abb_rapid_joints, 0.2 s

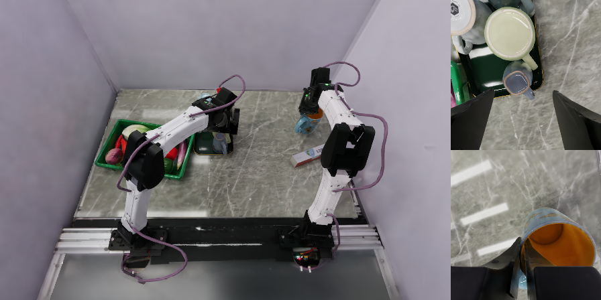R joints -5 119 104 -41 6 13, 507 -365 144, 55 -15 -82, -33 -94 -5, 7. L joints -40 121 108 -46 -13 -25, 409 -1 142, 54 -16 -83, -19 -98 6, 88. Camera -124 9 863, 51 -3 -86, -2 -100 2
T_ROB_R: MoveAbsJ [-4.9,118.8,104.2,-41.4,6.1,13.3], vmax, fine, tool0;
T_ROB_R: g_MoveTo 7.1;
T_ROB_L: MoveAbsJ [-40.0,121.5,108.4,-45.5,-12.9,-25.5], vmax, fine, tool0;
T_ROB_L: g_MoveTo 88.2;

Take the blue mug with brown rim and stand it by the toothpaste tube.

T_ROB_R: MoveAbsJ [-5.5,119.0,102.8,-39.0,7.2,14.1], vmax, fine, tool0;
T_ROB_R: g_MoveTo 0.0;
T_ROB_L: MoveAbsJ [-40.4,122.6,108.3,-48.2,-14.7,-24.3], vmax, fine, tool0;
